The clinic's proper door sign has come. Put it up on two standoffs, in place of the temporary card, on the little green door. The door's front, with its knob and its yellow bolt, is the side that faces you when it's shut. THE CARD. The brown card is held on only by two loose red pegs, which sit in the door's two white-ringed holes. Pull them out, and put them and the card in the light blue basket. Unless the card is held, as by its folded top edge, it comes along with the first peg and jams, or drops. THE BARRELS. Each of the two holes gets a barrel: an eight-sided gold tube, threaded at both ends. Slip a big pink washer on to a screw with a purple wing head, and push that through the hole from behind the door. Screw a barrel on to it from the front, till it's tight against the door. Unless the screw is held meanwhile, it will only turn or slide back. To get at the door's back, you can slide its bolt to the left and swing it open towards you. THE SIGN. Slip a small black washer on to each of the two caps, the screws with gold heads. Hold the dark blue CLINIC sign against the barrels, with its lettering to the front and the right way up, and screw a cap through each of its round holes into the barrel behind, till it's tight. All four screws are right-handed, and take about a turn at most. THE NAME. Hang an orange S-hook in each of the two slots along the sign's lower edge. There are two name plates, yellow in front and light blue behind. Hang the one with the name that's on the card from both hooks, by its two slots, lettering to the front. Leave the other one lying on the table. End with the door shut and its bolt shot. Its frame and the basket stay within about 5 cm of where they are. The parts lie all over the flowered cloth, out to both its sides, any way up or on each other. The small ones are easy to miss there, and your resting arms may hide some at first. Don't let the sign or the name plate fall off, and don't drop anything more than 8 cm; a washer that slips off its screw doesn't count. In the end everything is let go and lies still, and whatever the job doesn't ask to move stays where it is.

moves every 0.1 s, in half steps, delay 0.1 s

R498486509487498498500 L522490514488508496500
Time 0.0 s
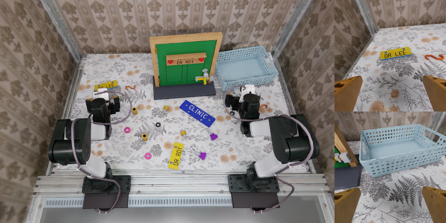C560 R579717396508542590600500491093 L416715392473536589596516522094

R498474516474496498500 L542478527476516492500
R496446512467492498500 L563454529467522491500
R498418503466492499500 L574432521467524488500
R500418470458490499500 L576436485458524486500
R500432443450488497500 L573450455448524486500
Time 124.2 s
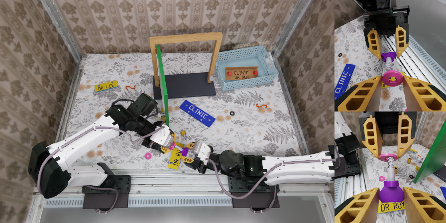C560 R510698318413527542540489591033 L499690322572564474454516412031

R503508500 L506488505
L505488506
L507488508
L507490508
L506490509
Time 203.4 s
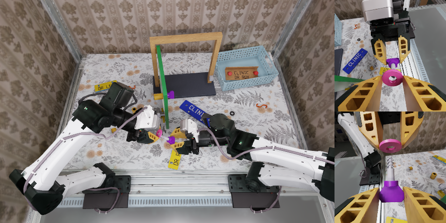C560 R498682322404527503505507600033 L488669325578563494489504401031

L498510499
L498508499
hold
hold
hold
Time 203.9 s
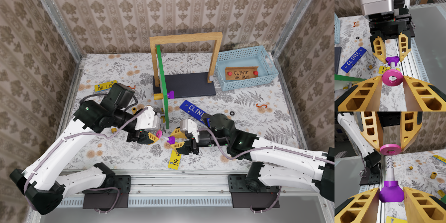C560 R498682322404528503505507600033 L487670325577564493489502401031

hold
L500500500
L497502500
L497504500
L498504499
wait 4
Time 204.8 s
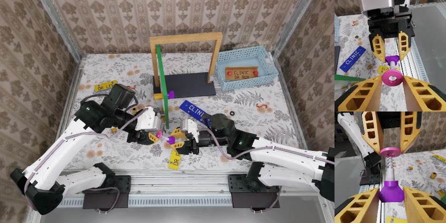C560 R498682322404528503505507600033 L487671325577564493489502401031

hold
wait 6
L501502498
L504502498
L504504498
L506502499
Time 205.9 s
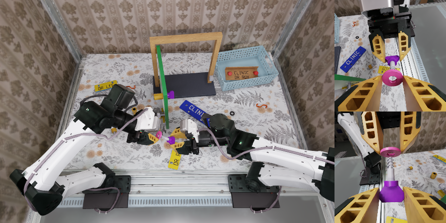C560 R498682322404528503505507600033 L487671325577564493489502401031

L506504499
L507502498
L504502501
hold
hold
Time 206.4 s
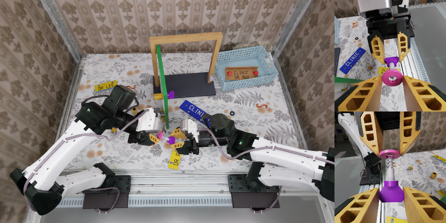C560 R498682322404528503505507600033 L488672324577563493488503401031

hold
L501502498
L503504500
L503504500
L504504501
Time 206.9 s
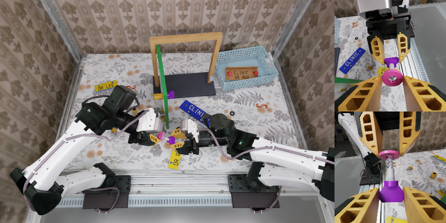C560 R498682322404528503505507600033 L489672324577563493489503401031

L504504501
L504504501
L504502501
L504502501
L504500501
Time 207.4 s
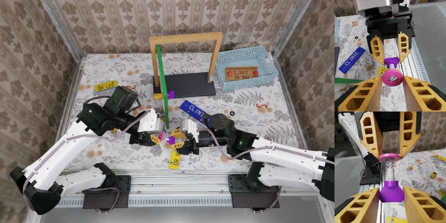C560 R498682322404528503505507600033 L489673324577564493489502401031

L504502501
hold
hold
hold
hold
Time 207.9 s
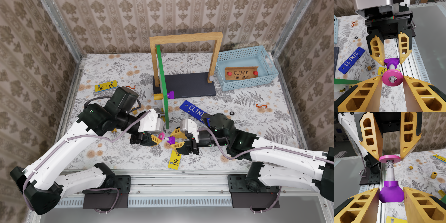C560 R498682322404528503505507600033 L490673324577563493489502401031

L506504499
L511508498
L516510499
L517510500
L512506501
L512508501
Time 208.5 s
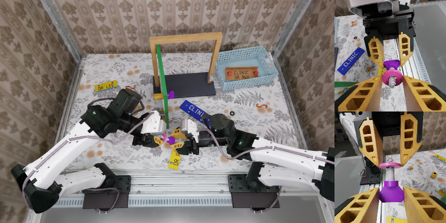C560 R498682322404528503505507600033 L492675324577564493489503401031

L513508500
L513508500
L514508501
L514508501
L513508500
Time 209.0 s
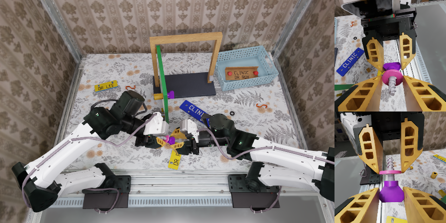C560 R498682322404528503505507600033 L493676324577564494489503401031

L509504502
L507502500
L504502501
L506502502
L506502502
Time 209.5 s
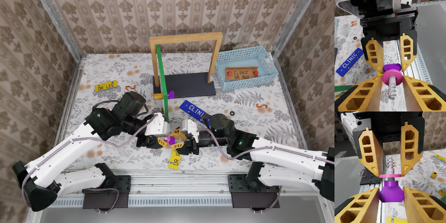C560 R498682322404528503505507600033 L494677324577564494490503401031

L504502501
L504502501
hold
hold
L501500498500502500514
L501498498500502500507
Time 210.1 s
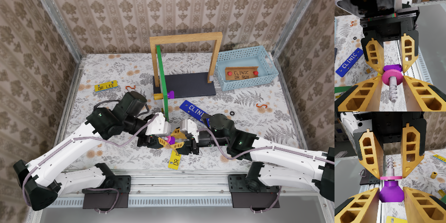C560 R498682322404528503505507600033 L495677324577564494490503401031

L501498498500502500506
hold
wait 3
L490492500
L482486501502498501500
L482486501
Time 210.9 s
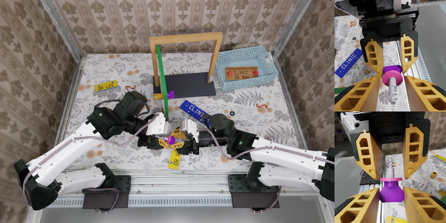C560 R498682322404528503505507600033 L495677324577564493489503401038

L484488498
L487488498
L487488498
L487488498
L487488498
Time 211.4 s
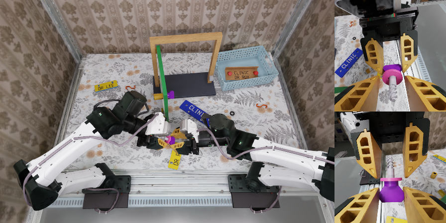C560 R498682322404528503505507600033 L494677324577564493489503401038

L490490497
L492494497
L495496496
hold
hold
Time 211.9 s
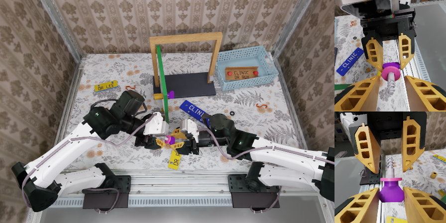C560 R498682322404528503505507600033 L493676323576564494489503401038

hold
L502500501501500498462
L502500501501500498462
L502500501501500498484
L500500500498500499491
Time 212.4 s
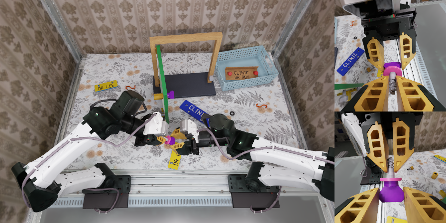C560 R498682322404528502504507600033 L493676324576564494489503401010

L500500500498500499491
L500500500500500500491
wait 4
R500500503501500498522
R500500503501500498522
R502500501501500498520
R501506498
R502508497
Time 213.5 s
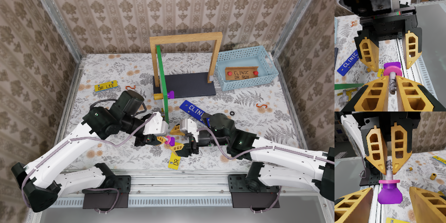C560 R497681322404527503505506600054 L493676324577564494489503401010

R502508497
R501508496498500509500
R501508496499500522500
R502510497501502533500
R502514497497502538500
R500500497498502543500
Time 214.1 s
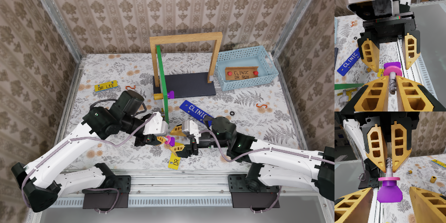C560 R497683322402519504506506600054 L493676324577564494489503401010

R500484497500502550500
R504474495502502554500
R508470493504502555500
R512464491504502545500
R514456488504500535500
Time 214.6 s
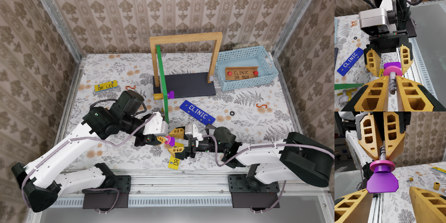C560 R495688324400499507506509599054 L493676324577564494489503401010

R517454488504500525500
R514476488501498516500
R511498488496498505500
R510506490
R507512490
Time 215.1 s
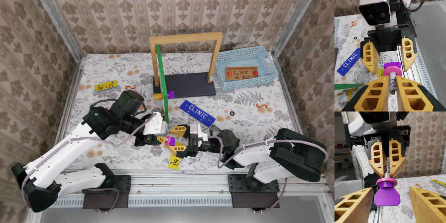C560 R496681323401484506506505600054 L493676324577564494489503401010

R505510494
R502504497
hold
hold
hold
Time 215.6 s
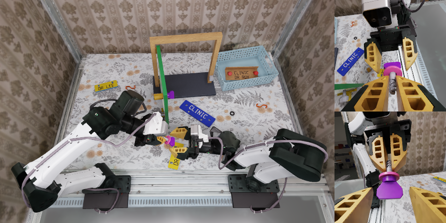C560 R497683322401486506505508600054 L493676324577564494489503401010

R500496497
R498494496
R498496496
hold
R499504502
R499504502
R499504502
R497504500
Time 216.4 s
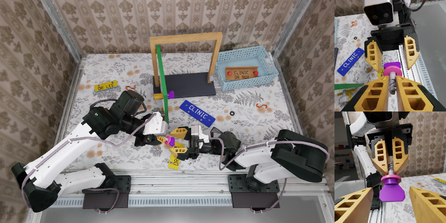C560 R497682322401484506505508600054 L493676324577564494489503401010

R497506500
R497506500
R497504500
hold
hold
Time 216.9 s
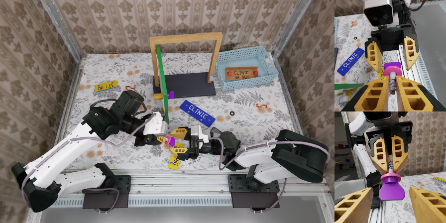C560 R497682322401486506505508600054 L493676324577564494489503401010

hold
R499496502
R499496502
R499496502
R499496502
R499496502
R499496502
R500496500
R499496502
R500496500
R500496500
R500496500
hold
R500496500
R500496500500500500460
R500496500500500500460
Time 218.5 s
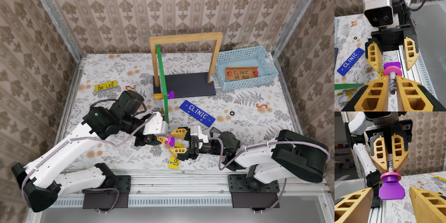C560 R497683322401486506505508600045 L493676324577564494489503401010

R500498500500500500465
R500498500500500500468
R500498500500500500468
R500498500500500500468
hold
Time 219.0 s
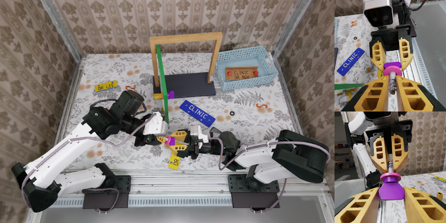C560 R497683322401487506505508600033 L493676324577564494489503401010

hold
hold
hold
L500500500500500500521
L500500500500500500521
L500500500500500500517
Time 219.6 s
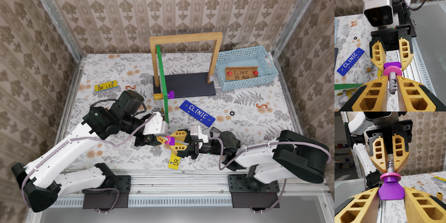C560 R497682322401486506505508600033 L493676324577564494489503401021

hold
hold
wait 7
L478486513499496502517
L454472525496492505517
L448468526495494506509
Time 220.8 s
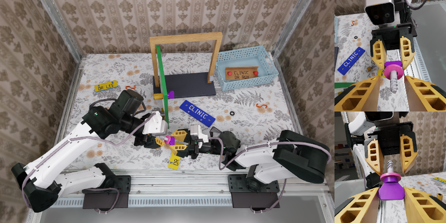C560 R497682322401486506505508600033 L491675326576565496492503400041

L459488532492490511500
R500504497 L469514542486486519500
R500504497 L478520533485488516500
R497490520511506498490 L477526545486482519500
R492478544525512496490 L472530554487478520500
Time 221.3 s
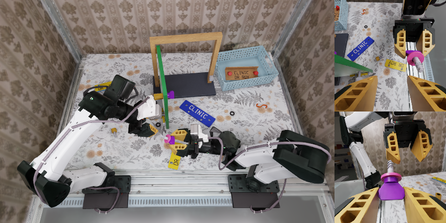C560 R497682322401486508506508599033 L485673336571570501504497400045

R492476544528512496490 L474524548491480518500
R492464554534516495490 L472532554489476522500
R495464554538516493490 L468534556488472523500
R494468548533514492490 L472528551487474520500
R496466552534516491490 L465536557486472522500
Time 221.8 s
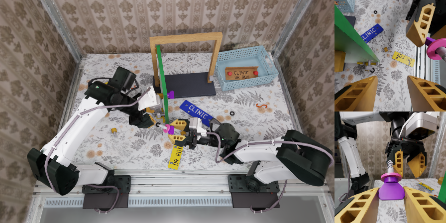C560 R496677332402485515516491598033 L481679347562578506518493402045

R501466553537516487490 L460538557485470524500
R501468548533514489490 L463534550487472520500
R505464551536516489490 L460538550484470521500
R507464550537516487490 L456540552485470524500
R508466546532514487490 L459534549487472520500
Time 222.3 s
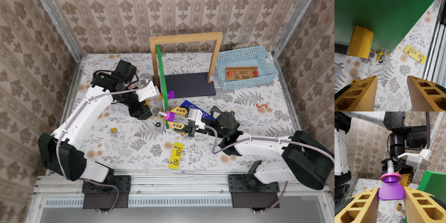C560 R497670343404486522526471592033 L476685359551586510535490407045

R514456548534516488490 L454542548486470522500
R517454548536516485490 L450546547483470522500
R515462544531514485490 L455538544484472521500
R517462548532516484490 L451546543485470524500
R519464552533516479490 L447550541484470525500
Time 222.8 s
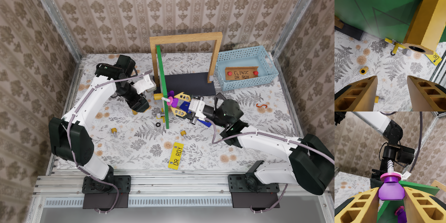C560 R500663352406486530533453582033 L469692369540591511551488415045

R517468548529514481490 L452542534486474522500
R515470556531512475490 L450550537485470524500
R514478565530512470490 L448556536485468526500
R511486558525510474490 L457548531488472523500
R505508566518506469490 L459550529489474524500
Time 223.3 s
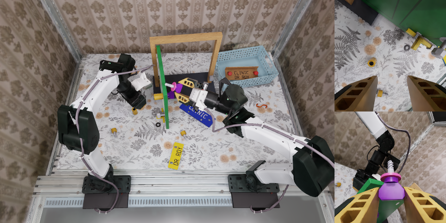C560 R504654364408489538535432565033 L461702377524597507567489426045

R498538576510504463490 L461548529489474524500
R499544589507504460490 L462548531491472526500
R499550589504500461490 L462554531491472526500
R499558582502496464490 L460556527493472527500
R499564582499494464490 L460554530495472526500
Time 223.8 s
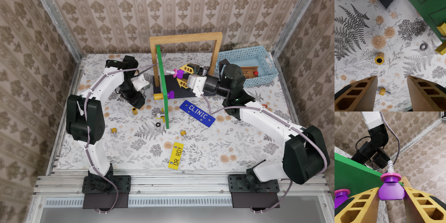C560 R506655380409501542525421555033 L456712381510599502577493437045

R500558557496494472490 L466540525499478522500
R501560553494492475490 L474524518501484516500
R502564554492490477490 L480510513500490510500
R503570570491488476490 L484506508500494507500
R505564554490490480490 L485506506501494506500
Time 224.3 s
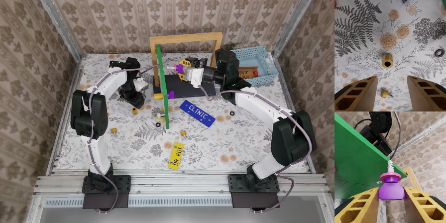C560 R506663393410515541511417555033 L454717384503600501583499444045

R507568548487490480490 L486508502498496506500
R508566543489488482490 L486510502498496506500
R509566549488488483490 L489508502498496506500
R511568546486488485490 L493506500
R506558525487490488490
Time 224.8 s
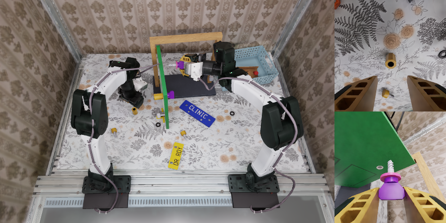C560 R508672405411525537501418557033 L452718385500600501584500446045

R496548515489490492490
R489542512489490494490
R485538514489490494490
R485540514489492494490
R486540509489492494490
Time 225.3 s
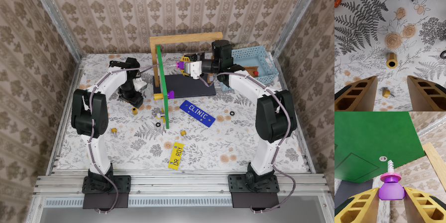C560 R508678409411529535497419559033 L452718385499600501584501446045

R488538509488492496490
R487538508488492496490
R487538508488492496490
R488534503488492496490
R488530499490492497490
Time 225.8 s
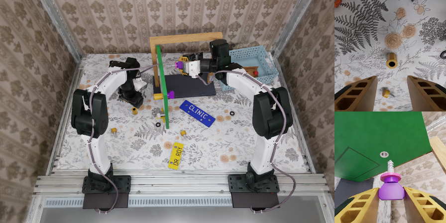C560 R507680412411531534495420560033 L452718385499600501584501446045

R491526496490494497490
R491526496490494497490
R491526496490494497490
R491526496490494497490
R491524496491494498490
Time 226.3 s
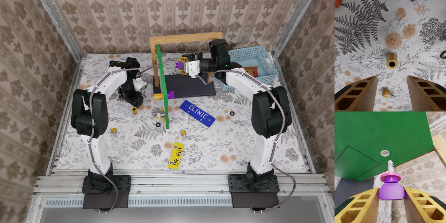C560 R507681412411532533494421561033 L452718385499600501584501446045

R494516495493494500490
R496506495
hold
R498496499
R500496500
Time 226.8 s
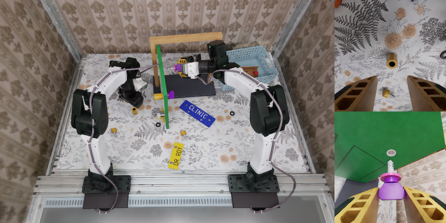C560 R506684411410534529492423564033 L452718385499600501584501446045

R502496501
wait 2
L498524499
L498542499
L498556499498498499500
L500554497
L500552500
L498546503
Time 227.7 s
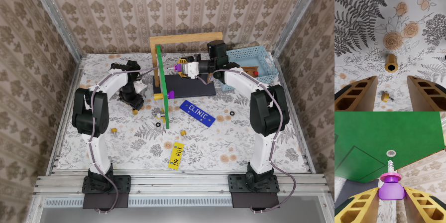C560 R506684411410534529492423564033 L452722384499600500584501446045

L499544502503496500500
L499544502
L497540500
L497538500
L498538499
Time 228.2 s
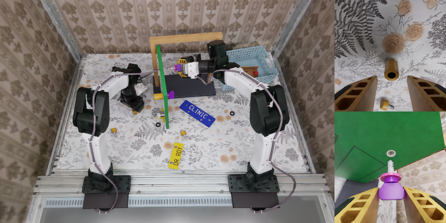C560 R506684411410534529492423564033 L452727384499600501585501447045

L498538499
L497534498
L497528498
L497522498
L497522498
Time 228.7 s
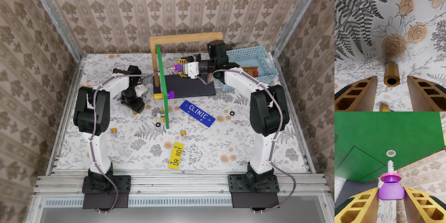C560 R506684411410534529492423564033 L452730385499600501585501447045

L498522496
L496520495
L496518495
L498510499
L499504502
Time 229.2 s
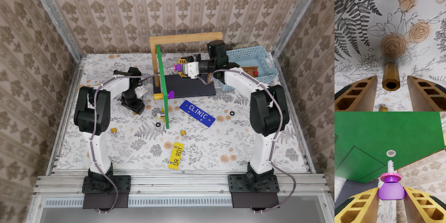C560 R506684411410534529492423564033 L452732384499600501585501448045

hold
hold
hold
hold
hold
L498498499500498500460
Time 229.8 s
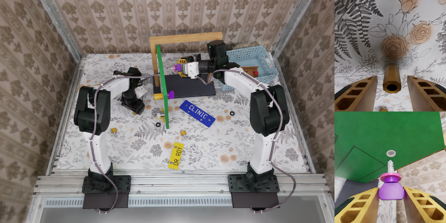C560 R506684411410534529492423564033 L452732384499600501585501448045

L498498499498498499460
L500498500500500500475
L501498498498500499478
L501498498498500499478
L501500498498500499478
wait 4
L505460496498496496490
L510422493497492490490
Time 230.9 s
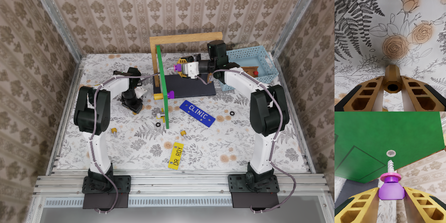C560 R506684411410534529492423564033 L451732384499600501586501449024

L524418488493484480490
L534424481491474471490
L541438471487468463490
L547440470487466460490
L551438475488466459490
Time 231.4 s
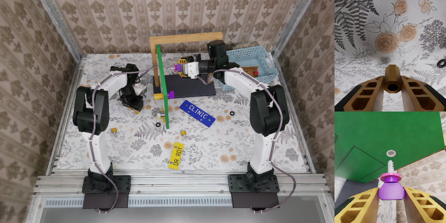C560 R506684411410534529492423564033 L455727382511599493591487461024

L554436478489464457490
L556432479488464456490
L554432478485464456490
L552432477482466457490
L552432474479466457490
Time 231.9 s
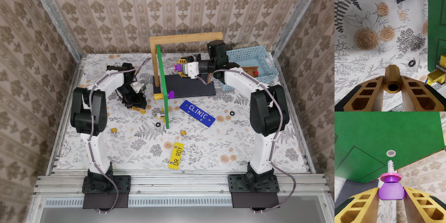C560 R506684411410534529492423564033 L463722379535593489592463484024

L549428474478468456490
L549424474478468456490
L546422475476468455490
L545420473475468456490
L544418475473470455490
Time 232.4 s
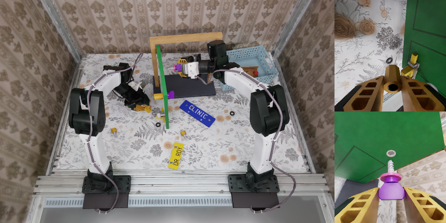C560 R506684411410534529492423564033 L469716377557581486582443509024

L542416477473470455490
L538416486473470455490
L535414493475470454490
L530416513479468454490
L526420525483466452490
